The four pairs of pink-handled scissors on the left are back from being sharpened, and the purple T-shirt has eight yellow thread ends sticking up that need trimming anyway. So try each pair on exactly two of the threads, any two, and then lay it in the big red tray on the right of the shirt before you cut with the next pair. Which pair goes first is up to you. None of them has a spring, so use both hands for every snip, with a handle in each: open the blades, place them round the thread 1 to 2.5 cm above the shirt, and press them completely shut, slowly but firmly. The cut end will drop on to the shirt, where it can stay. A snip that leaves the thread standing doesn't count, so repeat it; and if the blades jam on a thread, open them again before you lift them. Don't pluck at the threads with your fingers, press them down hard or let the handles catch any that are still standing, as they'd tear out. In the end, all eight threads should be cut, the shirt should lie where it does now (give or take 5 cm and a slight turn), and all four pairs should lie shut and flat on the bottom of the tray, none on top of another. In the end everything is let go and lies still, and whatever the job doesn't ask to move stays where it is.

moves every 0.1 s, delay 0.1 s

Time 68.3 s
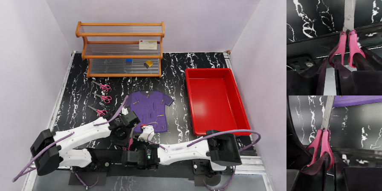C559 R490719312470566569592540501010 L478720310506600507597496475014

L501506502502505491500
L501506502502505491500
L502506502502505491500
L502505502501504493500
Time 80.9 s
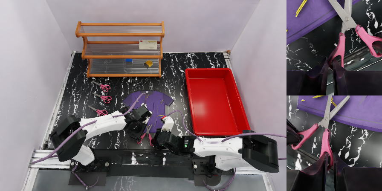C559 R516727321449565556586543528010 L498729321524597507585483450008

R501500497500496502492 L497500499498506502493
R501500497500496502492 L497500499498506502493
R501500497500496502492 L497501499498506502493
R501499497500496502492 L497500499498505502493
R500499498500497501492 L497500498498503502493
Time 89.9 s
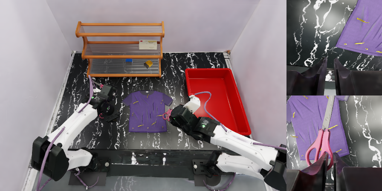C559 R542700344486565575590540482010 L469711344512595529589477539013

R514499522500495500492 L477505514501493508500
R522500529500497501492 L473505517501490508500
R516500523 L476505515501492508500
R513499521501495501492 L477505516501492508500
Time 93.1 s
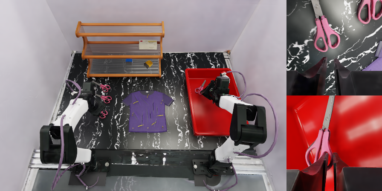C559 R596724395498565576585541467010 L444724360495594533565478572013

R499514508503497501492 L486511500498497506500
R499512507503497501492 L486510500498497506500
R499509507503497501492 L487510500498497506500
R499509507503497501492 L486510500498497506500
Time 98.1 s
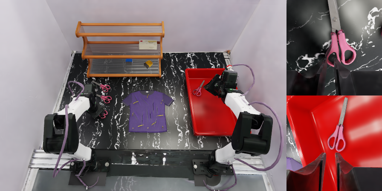C559 R596709393494564576586542471017 L440734358488597523563490577013

R498481503503501500500 L499511495496500500500
R497481503503501500500 L499511495496500500500
R498482503503501500500 L499511495496500500500
R499487502 L499511495496500500500
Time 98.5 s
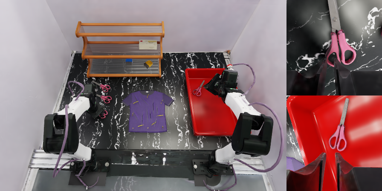C559 R596707393495563577586542471017 L440734358488597523563490577013

R500496500 L499511495496500500500
R500502499 L499511495496500500500
R500505499 L499511495496500500500
R500504500 L499511495496500500500
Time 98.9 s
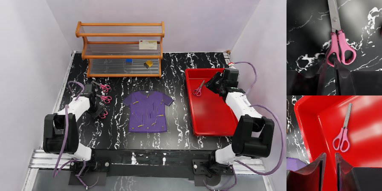C559 R596704394495562578586543471017 L440734358488597523563490577013

R500503500 L499511495496500500500
R500503500 L499511495496500500500
R500503500 L499511495496500500500
R500503500 L499511495496500500500
R500503500 L499511495496500500500
R500503500 L499511495496500500500
R500502500 L499511495496500500500
R500502500 L499509495496500500487
R500502500 L499506495496500500487
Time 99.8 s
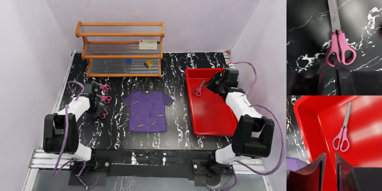C559 R596704394495562578586543471017 L440734358488597522563490577011

R500502500 L500506497496500500492
R500502500 L502506498497500499500
R500502500 L502506498497500499500
R500502500 L502506498
L502506498
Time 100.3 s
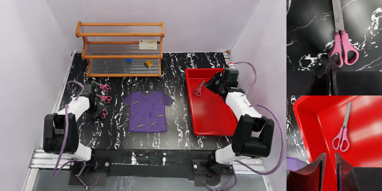C559 R596704394495562578586543471017 L439734357487597521563491577000

L502506498
L502506499
L502506499
L502506498
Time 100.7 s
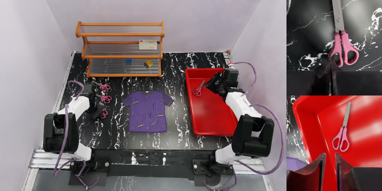C559 R596704394495562578586543471017 L439734357487597521563492577000

L502506498
L502506498
L502506499
L502506498
L502505498498500499517
L502504498498500499517
L502503499499500499516
L499503495
L499499496499500501500
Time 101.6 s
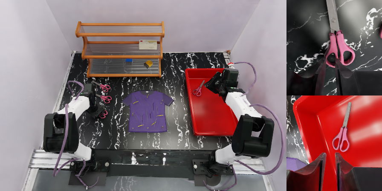C559 R596704394495562578586543471017 L440734358489597522563489577016

L499495497501500501500
L499491499503500501500
L499487500505500501500
L498484501506499501500
L498483501507499501500
L497487500506498501500
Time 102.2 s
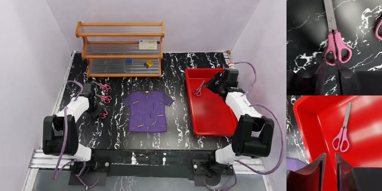C559 R596704394495562578586543471017 L440732359489596525563487577017

L497489499505497501500
L497493498503497501500
L497496498502498501500
L497497498
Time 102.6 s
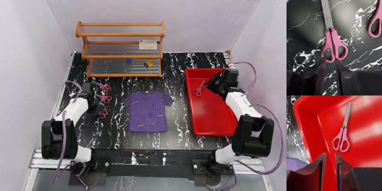C559 R596704394495562578586543471017 L440729360489595530562483576017

L497497498
L497497498
L497497498
L497498498
L498498498
L498500498
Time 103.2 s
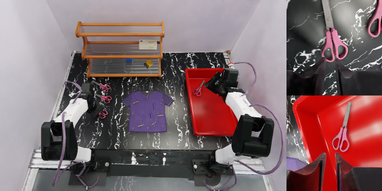C559 R596704394495562578586543471017 L440728360488594531562482576017

hold
hold
hold
hold
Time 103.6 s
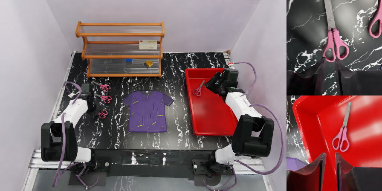C559 R596704394495562578586543471017 L439728359488594531561483577017

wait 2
L500501499
L500504498498499500500
L500508497496499500500
L500512496494499500500
L500516495493500500500
L500518494491500500500
L500517494492500500500
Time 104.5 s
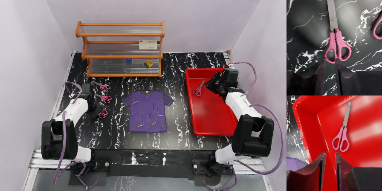C559 R596704394495562578586543471017 L439730359487595528561485578017

L500515494493500500500
L500511496495500500500
L500511496495500500500
L500512495494500500500
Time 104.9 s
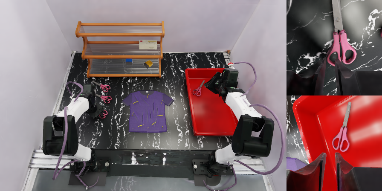C559 R596705394495562578586543471017 L439733358487596524561489579017

L500511495495500500500
L500510496495500500500
L500509496496500500500
L500508497496500500500
